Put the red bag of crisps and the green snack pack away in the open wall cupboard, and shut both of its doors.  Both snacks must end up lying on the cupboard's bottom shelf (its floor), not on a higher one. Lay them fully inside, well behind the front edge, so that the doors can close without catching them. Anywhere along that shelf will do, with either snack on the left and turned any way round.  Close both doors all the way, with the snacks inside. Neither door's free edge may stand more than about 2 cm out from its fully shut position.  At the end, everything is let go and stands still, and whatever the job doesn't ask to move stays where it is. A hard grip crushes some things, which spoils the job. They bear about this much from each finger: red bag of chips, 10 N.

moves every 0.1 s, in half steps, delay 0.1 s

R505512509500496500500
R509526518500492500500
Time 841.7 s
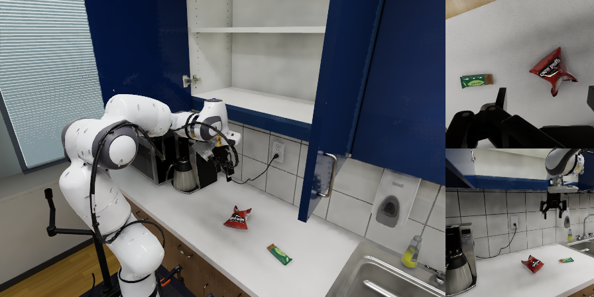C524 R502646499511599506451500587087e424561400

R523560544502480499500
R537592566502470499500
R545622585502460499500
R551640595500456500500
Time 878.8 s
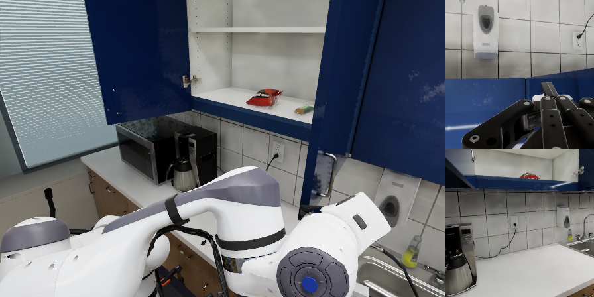C524 R562591370545537581412501548000e417600334

R412498565505494502500
R391496590507484501500
R372496613511476499500
R356496638512470498500
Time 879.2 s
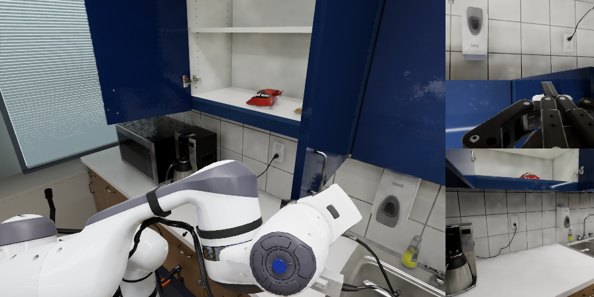C524 R552591377542538582411501545000e410600335

R347496651514468497500
R349496664514470497500
R355496670514474497500
R367496680512480498500
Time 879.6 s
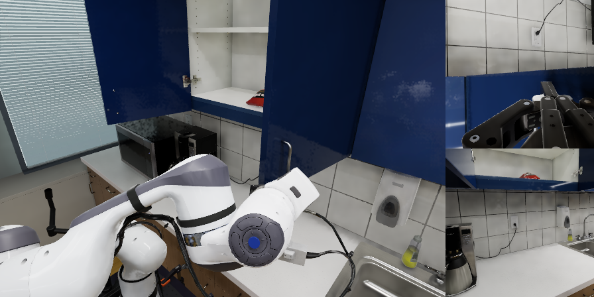C524 R535590397529534590405500530000e402606335

R379498685512484498500
R397498689510490497500
R409500691508494498500
R426500693506500499500e496510497
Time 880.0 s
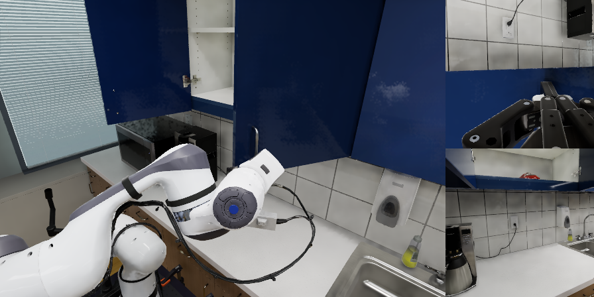C524 R521590422519530593402500520000e398610335

R437500697504504500500e514490497
R456500698504512500500
R472504698501518502500
R493508696501522502500
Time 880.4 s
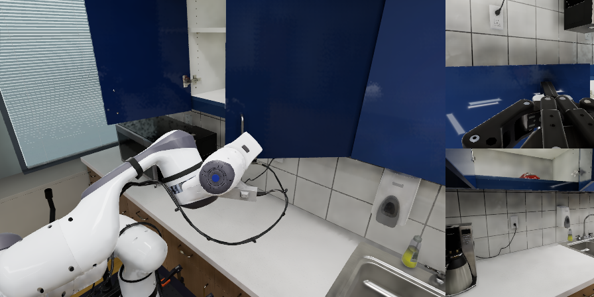C524 R514589450521527594402500521000e402607335

R509510695498524501500
R525510688498526501500
R539510683496528502500
R549508669496530502500
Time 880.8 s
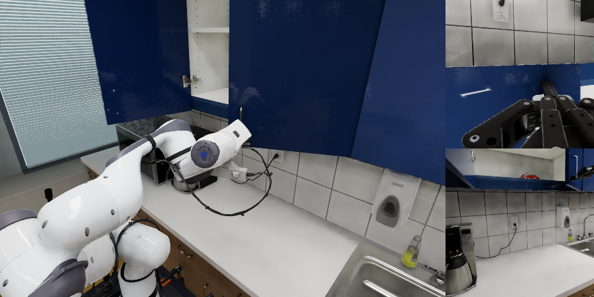C524 R516589478530526592405500532000e415592340

R560500656496530502500
R565494640497530499500
R568488627499530498500
R562486608502528499500
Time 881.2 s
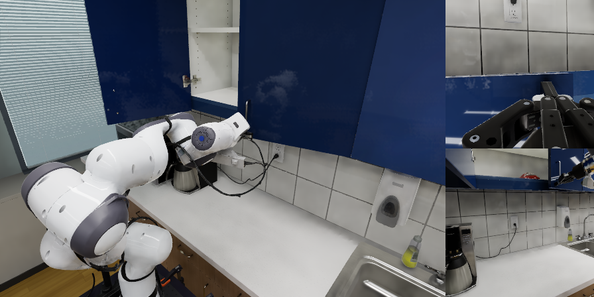C524 R523592499542529586410500544000e430574357

R556484593504526498500
R544482570504520500500
R533480550506516499500
R521478532506512499500
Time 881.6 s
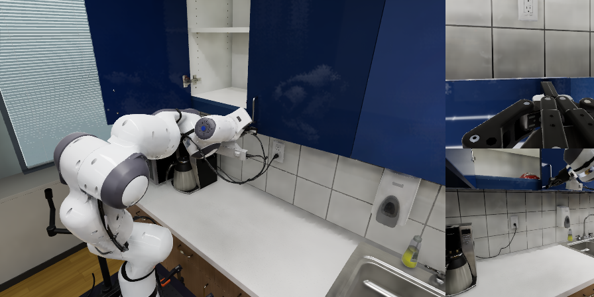C524 R532593512551530581415501553000e435565375

R510476519506508499500
R500476509506506499500
R495476503509504500500
R494476501508504498500
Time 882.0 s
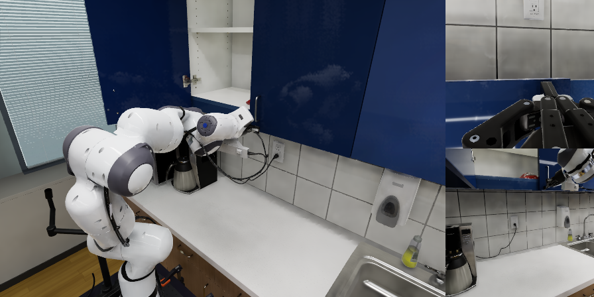C524 R535593516553530579417501556000e436563381

R494476501508504498500
R494476501508504498500
R494476501508504498500
R492478502506502499500
R492480502
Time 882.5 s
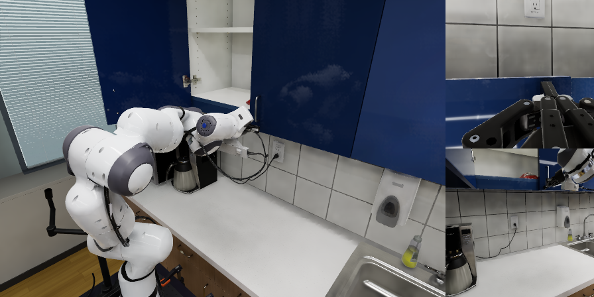C524 R535592516554529579417501556000e436563382

R492484502
R495492498
R496500497
R498504496
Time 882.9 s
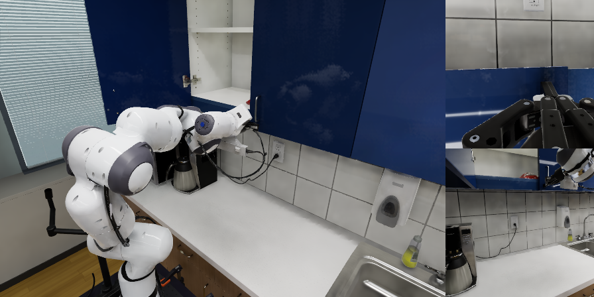C524 R534590516555527579418500557000e436563382

R497504495
R497504495
R499504494
R499504494
R499504494
